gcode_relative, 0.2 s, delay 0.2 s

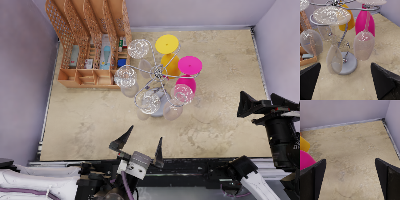R 228 -283 347, 99 -6 -9, -7 -99 -10, 89. L 128 51 289, 92 -39 -1, -39 -92 -4, 89. Camera 74 32 801, 31 1 -95, -2 -100 -1

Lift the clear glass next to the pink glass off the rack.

T2 G91 G1 X-0.2 Y-13.0 Z-19.6 A0.5 B-1.1 C-0.8 S88.8
